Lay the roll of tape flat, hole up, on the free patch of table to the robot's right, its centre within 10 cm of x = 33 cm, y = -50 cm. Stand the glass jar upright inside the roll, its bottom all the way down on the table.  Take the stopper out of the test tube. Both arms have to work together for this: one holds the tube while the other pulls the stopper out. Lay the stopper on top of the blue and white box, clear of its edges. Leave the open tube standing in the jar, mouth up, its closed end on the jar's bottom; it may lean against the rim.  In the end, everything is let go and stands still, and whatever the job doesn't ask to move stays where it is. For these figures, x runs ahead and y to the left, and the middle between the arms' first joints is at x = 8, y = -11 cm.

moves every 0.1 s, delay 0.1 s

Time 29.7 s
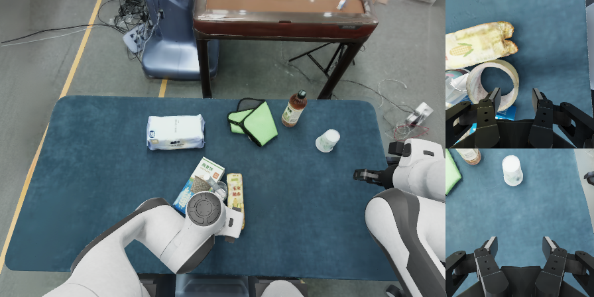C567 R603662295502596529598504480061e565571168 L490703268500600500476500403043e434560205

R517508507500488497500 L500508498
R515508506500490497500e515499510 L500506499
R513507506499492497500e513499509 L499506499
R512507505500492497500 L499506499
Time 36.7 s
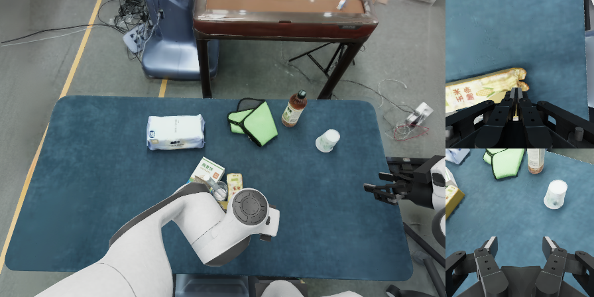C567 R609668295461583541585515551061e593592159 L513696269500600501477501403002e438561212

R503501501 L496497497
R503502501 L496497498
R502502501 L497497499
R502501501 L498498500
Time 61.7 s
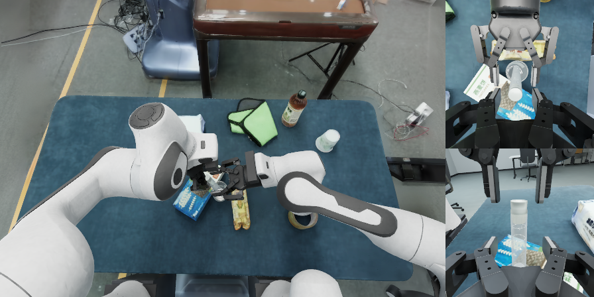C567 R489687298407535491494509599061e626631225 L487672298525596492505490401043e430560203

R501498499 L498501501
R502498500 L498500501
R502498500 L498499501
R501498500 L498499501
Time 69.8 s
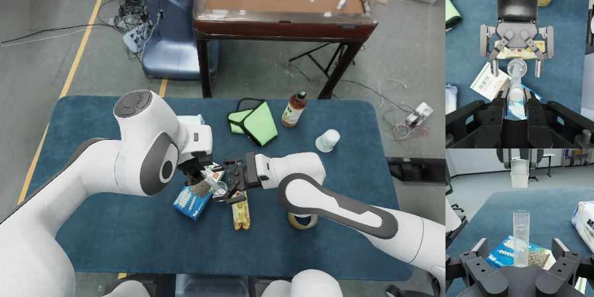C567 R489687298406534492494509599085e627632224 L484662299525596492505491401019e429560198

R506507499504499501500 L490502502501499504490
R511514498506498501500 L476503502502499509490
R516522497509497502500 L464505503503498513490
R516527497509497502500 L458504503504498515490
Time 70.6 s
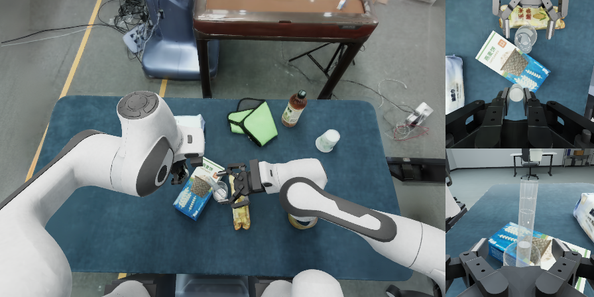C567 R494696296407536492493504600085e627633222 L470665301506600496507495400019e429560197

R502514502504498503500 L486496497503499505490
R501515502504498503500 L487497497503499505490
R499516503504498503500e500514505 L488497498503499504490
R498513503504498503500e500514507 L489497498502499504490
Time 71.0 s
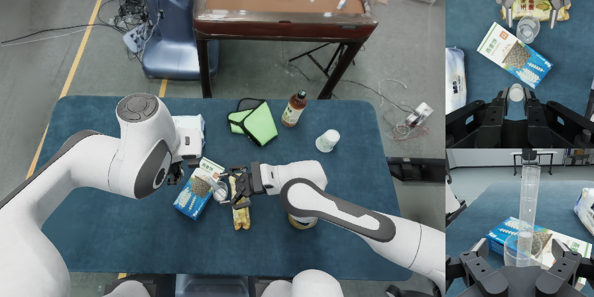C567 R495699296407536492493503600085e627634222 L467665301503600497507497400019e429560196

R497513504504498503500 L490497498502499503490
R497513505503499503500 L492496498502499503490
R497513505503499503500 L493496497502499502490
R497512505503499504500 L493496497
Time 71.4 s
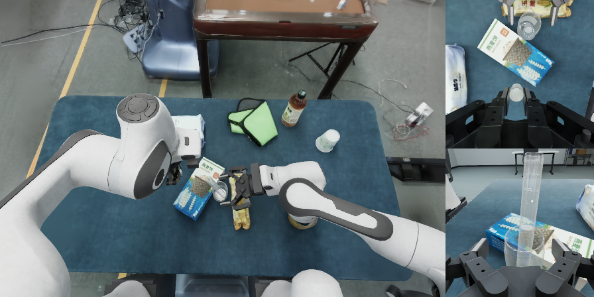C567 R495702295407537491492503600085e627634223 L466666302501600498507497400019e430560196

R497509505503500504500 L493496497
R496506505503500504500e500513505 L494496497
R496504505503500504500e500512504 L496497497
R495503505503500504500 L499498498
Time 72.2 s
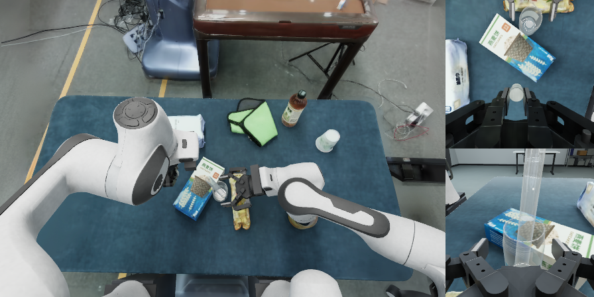C567 R495705296407536491491500600085e627635224 L463664301499600500508500400019e431561192

R497497503 L502501501
R498497501 L502501501
L502501501
L502501501
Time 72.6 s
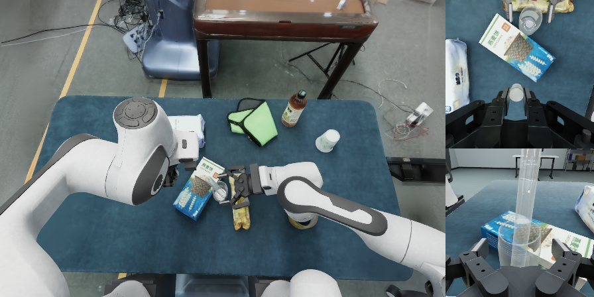C567 R494705297406534492491499600085e627637225 L463664301499600500508500400019e431561192

R502500499 L502501501
R502500499 L502501501
R502500499 L502501501
R502500499 L502501501
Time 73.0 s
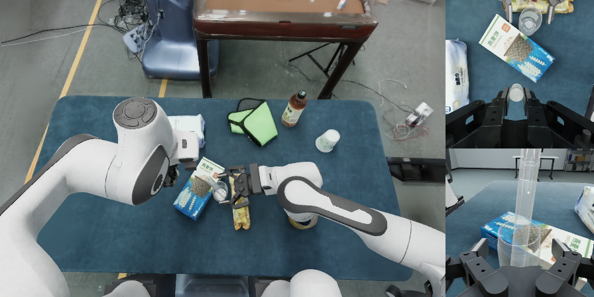C567 R494705297406534492491499600085e627638225 L464664301499600500509500400019e431561192

R502500499 L501501501
R502500499
R502500499
R502500499 L501499502
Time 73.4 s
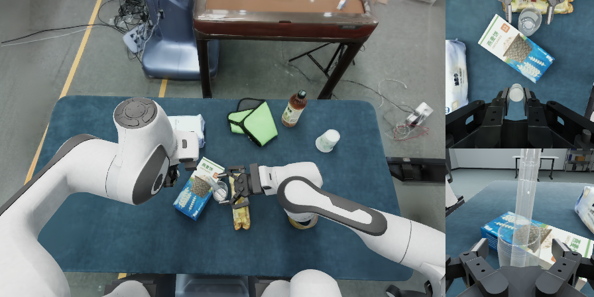C567 R494705297406534492491499600085e627638225 L464665300499600499509499400019e431561193

R502500499 L501499502
R502500499 L501498502
R502500499 L501498502
R502500498
R502500498
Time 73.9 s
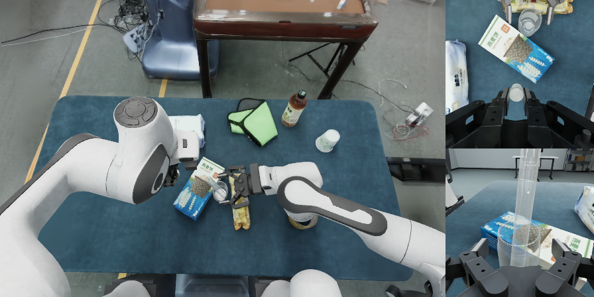C567 R494705297406534492491499600085e627638225 L464665301500600500508500400019e431561193

R501500498
hold
hold
hold
R500501499500500499460
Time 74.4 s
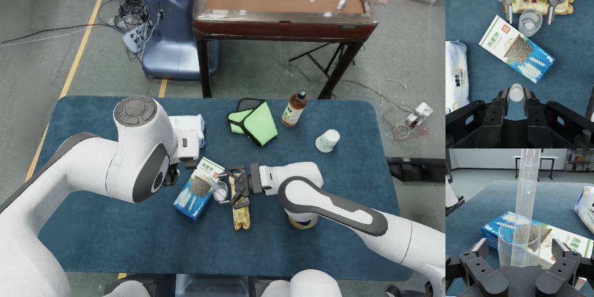C567 R494704297406533492491500600085e627638224 L464665301500600499508499400019e431561193

R500501499500500500460
R500501499500500500460
R500500499500500500460
R500500499500500500460
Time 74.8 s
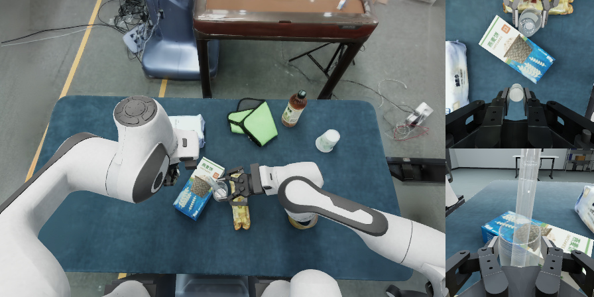C567 R494705297406534492491500600053e627637224 L464665301500600499508499400019e431561193

R500501499500500500460
R500501499500500500460
R500500499500500500460
hold
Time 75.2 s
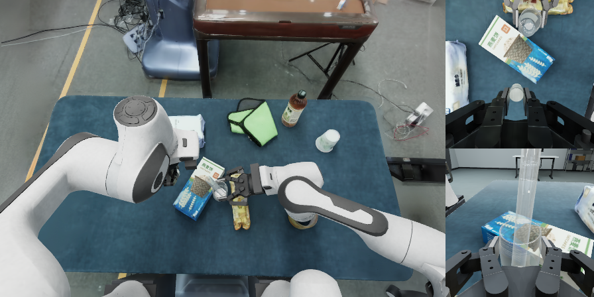C567 R494705297406534492491500600052e627637224 L464665301500600499508499400019e431561193

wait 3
R500494499
R500488499
R500476500
R500465501
R500457501
R500455501497502500490
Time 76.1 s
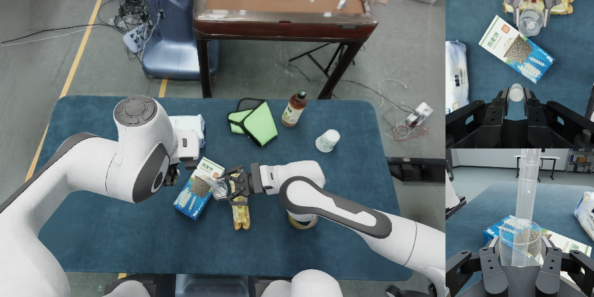C567 R494699296406534491490497599052e627635222 L464665301500600499508499400019e431561193

R504454499497502500490
R507454498497502500490
R521462495496502500490
R533470493496502500490
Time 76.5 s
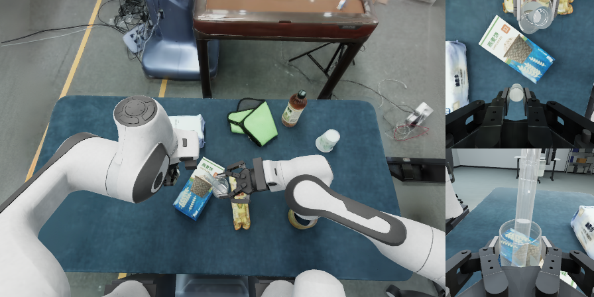C567 R495687296407535491490497599052e628631216 L464665301500600499508499400019e431561193

R535480494497502501490
R540486494497503501490
R541489494498503502490
R540490494498502502490e498504454
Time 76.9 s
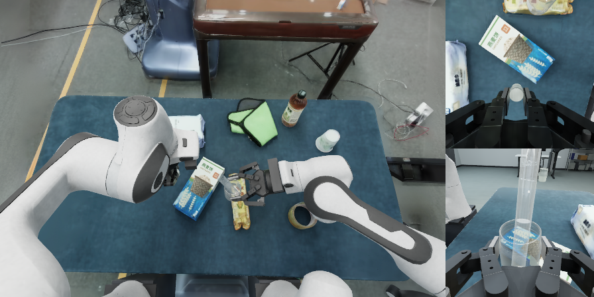C567 R506683292407536491490499599052e628628203 L464665301500600499508499400019e431561193

R542490493499502503490e496504455
R544491494
R543491496501501503490
R545491498 L502504500
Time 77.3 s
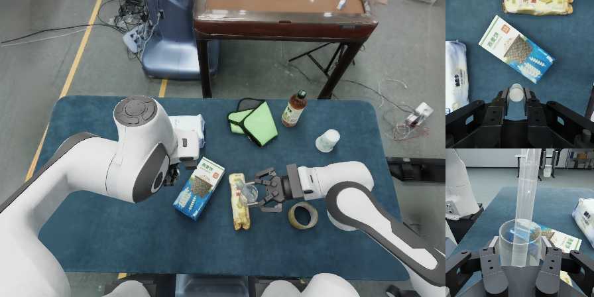C567 R519683287407536491490501600052e626628189 L464665301500600499508499400019e431561193

R547490499 L505507500
R545490500 L507510501
R547490499 L513520502
R548491499 L518529503
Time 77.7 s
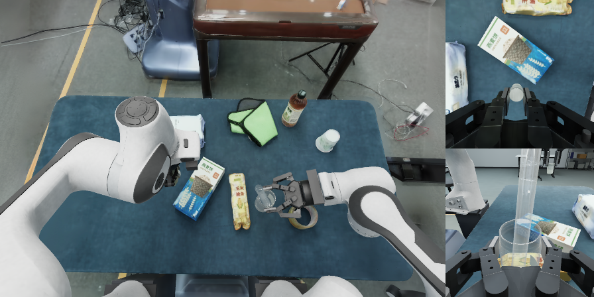C567 R532683284407536491490501600052e623627178 L465665301500600499507499400019e431561194

R546491499 L521534504
R548491498e493507481 L522541504
R549491498e494509483 L521543503
R547491498 L518543503
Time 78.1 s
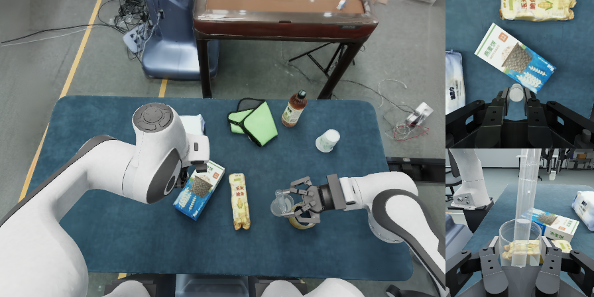C567 R545683280407535490490501600052e620627171 L471673301501600499507498400019e431560200

R548491499502501502490 L514543503
R548492499502501502490 L511542503
R545492499502501502490e498516491 L508540503
R533492502502501502490e500517494 L505530502
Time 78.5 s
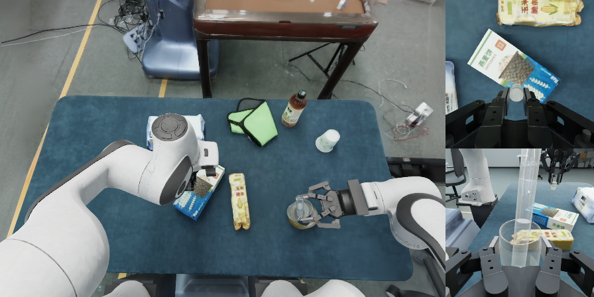C567 R558682277407536490490502600052e617627167 L475684302501600498507498400019e432560209

R525498504502501503490 L503528502
R518503506503501503490 L501525502502499502490
R514506507503500503490 L500524502503498502490
R513508507503500503490 L500523501502498501490
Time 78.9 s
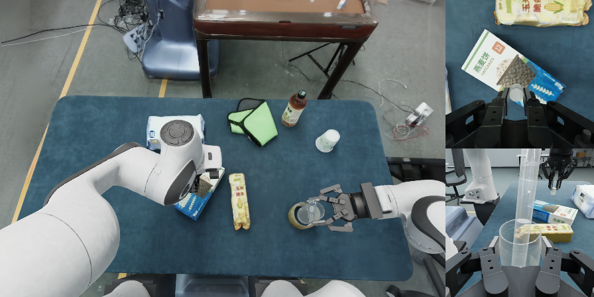C567 R566683275407536491491502600052e616627166 L477691302501600497507497400019e432561216

R512507507503500503490 L499521501
R510505508503500503490 L499517501
R508505509502500503490 L498515501503499501490
R506506509502500502490e505528502 L498514502503499501490
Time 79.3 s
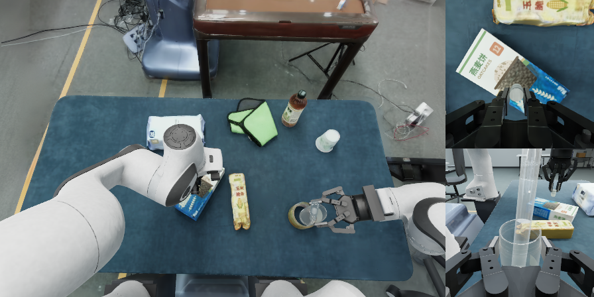C567 R568685274407536491491502600052e616627165 L478695302501600497507497400019e433561221

R504508510502500502490e506529503 L497515501503499501490
R503508511503500503490 L497515501
R503505512503501504490 L497513501
R503502513503501504490 L497510501
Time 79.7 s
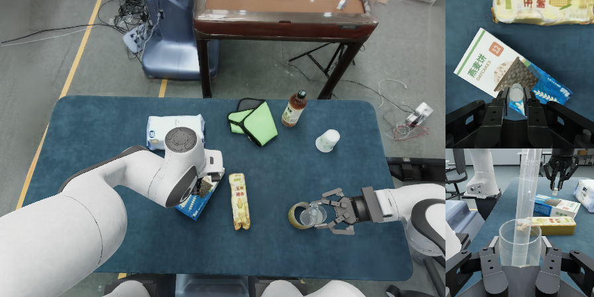C567 R568688273407537490490502600052e616628165 L478698302501600498507498400019e433562223

R503500513503501504490 L497507501
R503499513503501503490 L497505502
R503499513502501503490 L496505502502499501490
R503500512502501503490 L497504501
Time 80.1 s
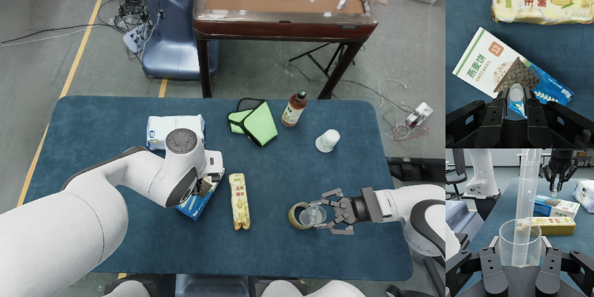C567 R568688273407536491491502600052e617630165 L477699302501600498507498400019e432562224

R502499512502500503490 L498504500
R500498509502500503490 L500502499
R498497506
R498497503
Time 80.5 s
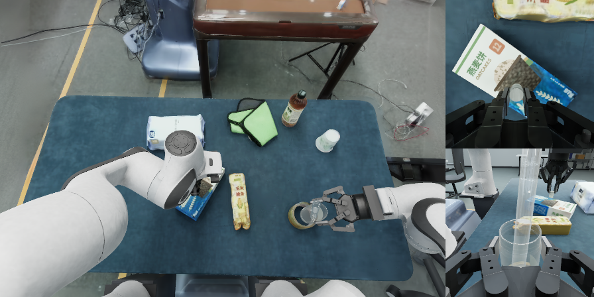C567 R570689276407535492491499600052e618633166 L477700302500600499508499400019e432562224

R498498501
hold
R500500498
R501500497
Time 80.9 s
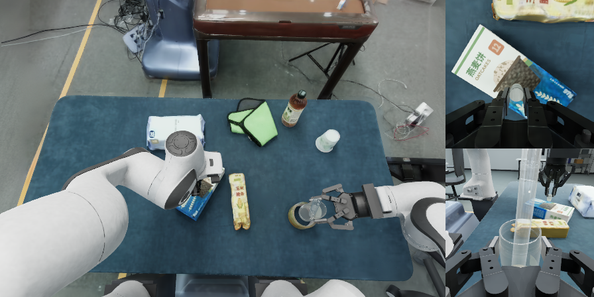C567 R569688277406533492491499600052e618637166 L477700302500600499508499400019e432562224

R501500497
R501500497
R501500498
R501500498
R501500498
R501500498
R501500498
R500500498
R500500498
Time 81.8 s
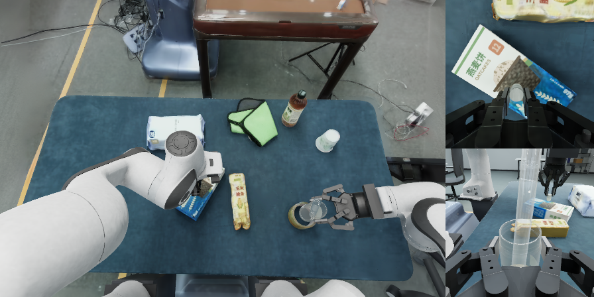C567 R569688277406533492492499600052e618636166 L477700302500600499508499400019e432562224

R499500498
R498500498
R498500499
hold
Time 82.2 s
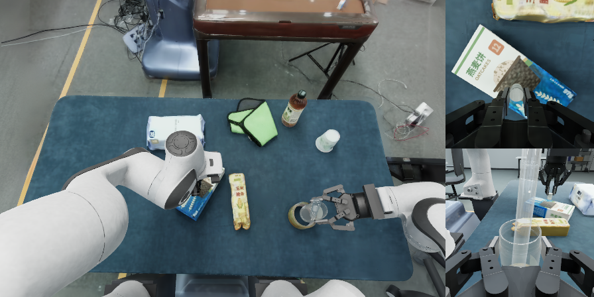C567 R570688276406534492491500600052e618635166 L477700302500600499508499400019e432562224

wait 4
R500503502
R499507502
R499515503
R499522503
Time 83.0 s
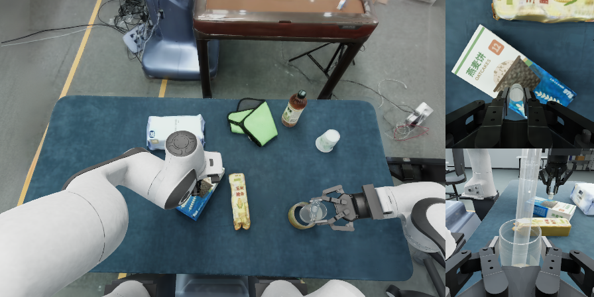C567 R569688276406534491491500600052e618635166 L477700302500600499508499400019e432562224

R499529504 L500501501
R499531505 L500503501
R499527506 L500504501
R500523507 L500506500
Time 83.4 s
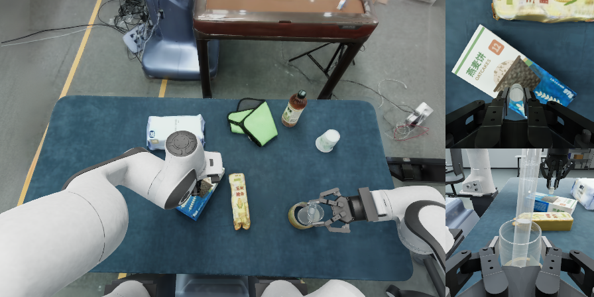C567 R569695275406534492492501600052e618636166 L477700302500600499508499400019e432562224

R501520507 L500508500
R502518508 L500510500
R503518507 L501512500
R503517507 L501514500
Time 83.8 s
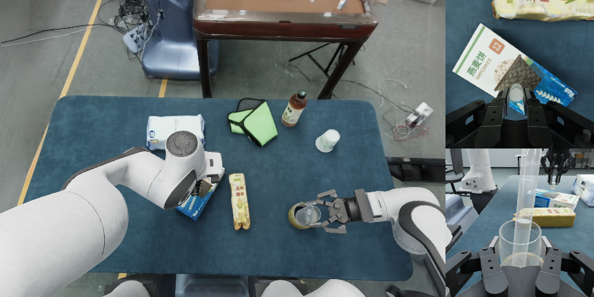C567 R568699275406535492492501600052e618637167 L477700302499600500507500400019e432562225

R502515507 L502515499
R502515506 L502516499
R501515506 L502517499
R501513507 L502515499
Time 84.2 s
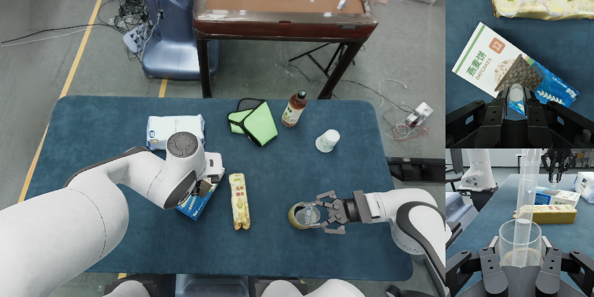C567 R569701274407535492492501600052e619637167 L476702302499600500507500400019e432563226

R501511507 L502513498
R501509508 L502511498
R501508508 L502510499
R501508508 L502509499
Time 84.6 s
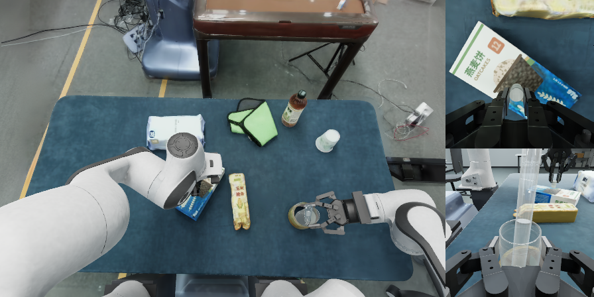C567 R569702274407535492492501600052e619638168 L476703302499600499508500400019e432563227

R501508508 L502509499
R500506508 L502509498
R499504507 L501507498
R499501505 L501505499
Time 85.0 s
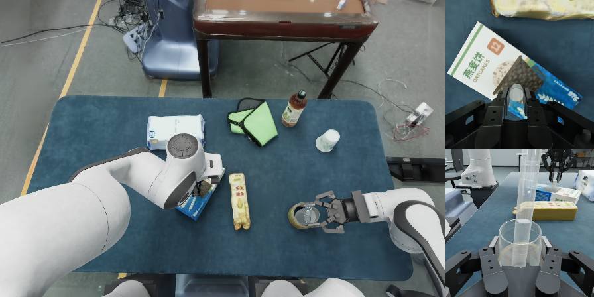C567 R569704275407535492491500600052e620638169 L477704302500600499508499400019e432563228

R499499503
hold
L500497501
R501499497 L500497501
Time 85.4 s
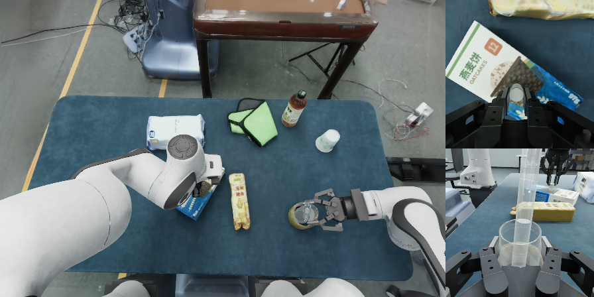C567 R569705277406534492491499600052e620640170 L477706302500600499508499400019e432564230

R501499497 L500497501
R501499496 L500497500
R501499496 L500497500
R501499497 L500497500
R500499497 L500497500
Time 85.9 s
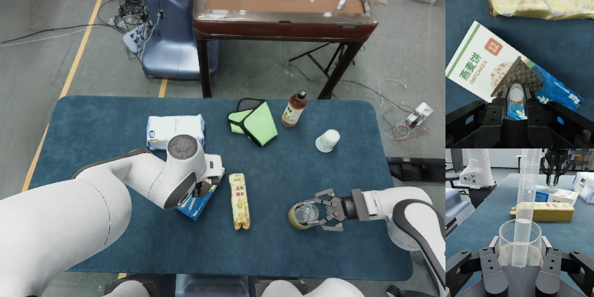C567 R569705277406534492491499600052e620641170 L477706302500600499508499400019e432564230

R499499498 L500497500
R498499498 L500497500
R498499499 L500497500
R498499499 L500497500
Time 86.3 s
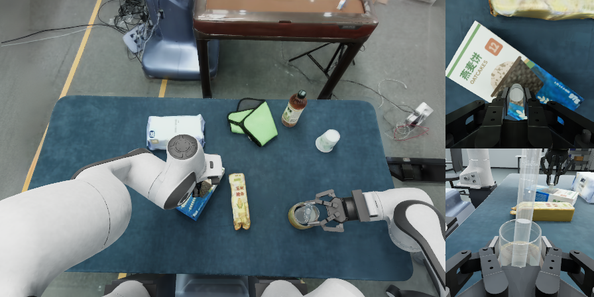C567 R570705276406534492492499600052e620641169 L477706302500600499508499400019e432564230

R498499499
R498499500
hold
L500501498
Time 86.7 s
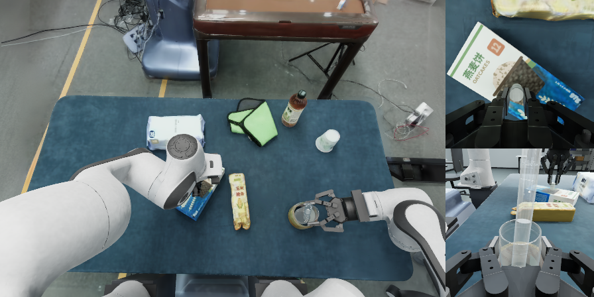C567 R569704276406534492491499600052e620641169 L477705303500600500508500400019e432564229

L500501498
L499501498
hold
hold
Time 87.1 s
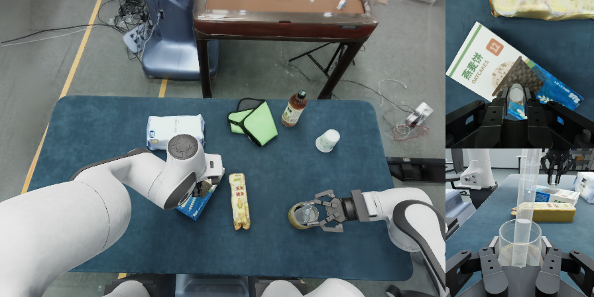C567 R569704276406534492491499600052e620641169 L477705302500600499508499400019e432564229

hold
hold
R501500500500500500533 L500500500500499500532
R501500500500500500533 L500500500500499500532
R500500500500500500533 L500500500500499500532
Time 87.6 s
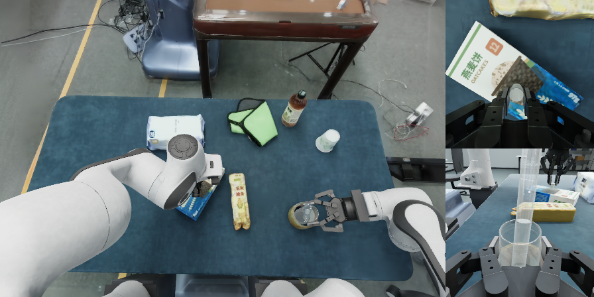C567 R569704276406534492491499600055e620641169 L477705302500600499508499400023e432564229

R500500500500500500526 L500500500500500500524
R500501500499500500514 L500500500500500500512
hold
hold
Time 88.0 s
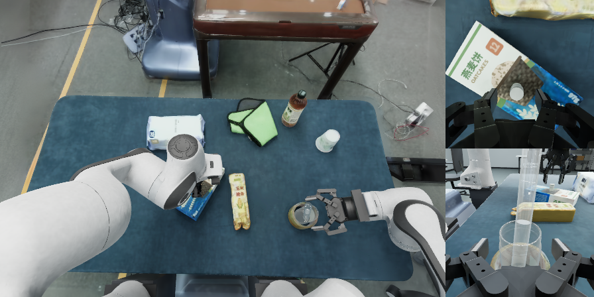C567 R569704276406534492491499600085e620641169 L477705302500600499508499400051e432564229

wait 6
R504498500 L500495500
R509496501 L500490500
R520490502 L500476500
R529485503 L501466500
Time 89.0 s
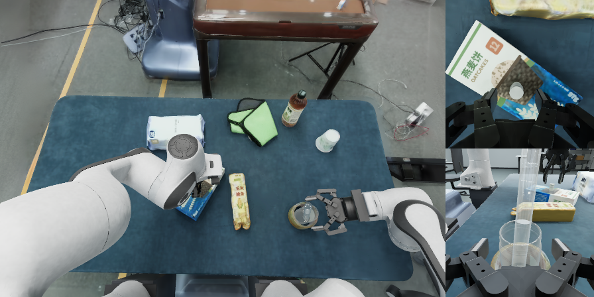C567 R569704276406534492491500600085e620640169 L476704302500600499509499400051e432563228

R530483503 L502465501
R529482503e502497503 L503465501
R525484503e502498504 L503470500
R521485503 L503476499
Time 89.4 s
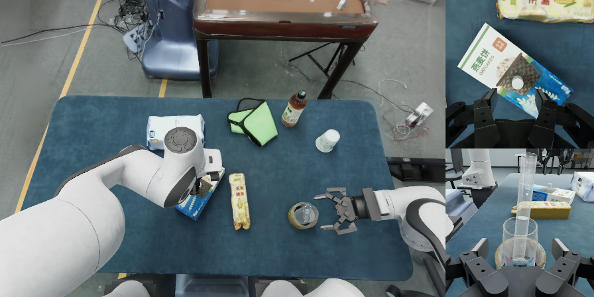C567 R577701277407535492492500600085e620640170 L476695302499600499510500401051e433561220

R518486503 L503481500
R515487503 L503485500
R513489503 L504488500
R512489503 L504489501
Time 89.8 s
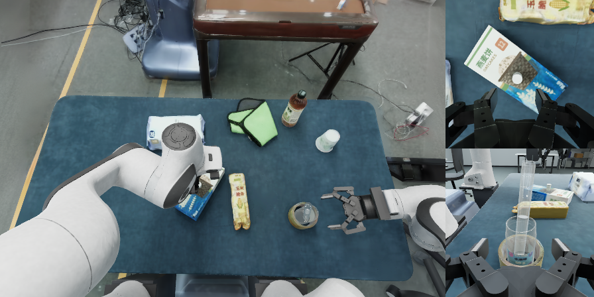C567 R581699277407535492492500600085e620639170 L476689302498600500510500401051e433561214

R512489503 L504489501
R512489503 L504489501
R511490502 L503490501
R509491502 L503492501
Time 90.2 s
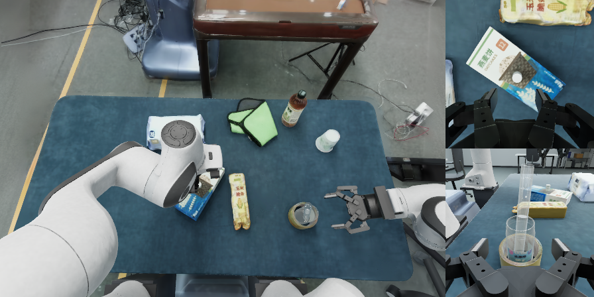C567 R583698277407535492492500600085e620639170 L476687302498600500510500401051e433560212

R507492502 L503495501
R505493501 L503496501
R504493501 L503498501
R504493501 L503498501
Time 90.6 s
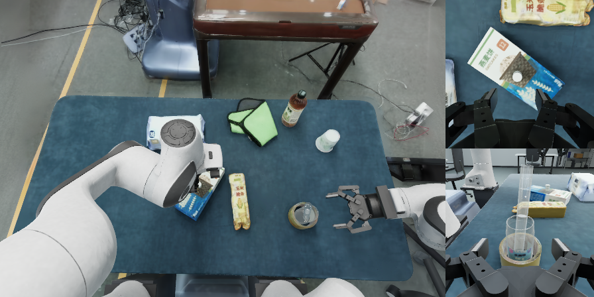C567 R584697277407535492492500600085e621639171 L476686302498600500510500401051e433560211

R504493501 L502498501
R504494501 L501499501
R503496501
R502498500
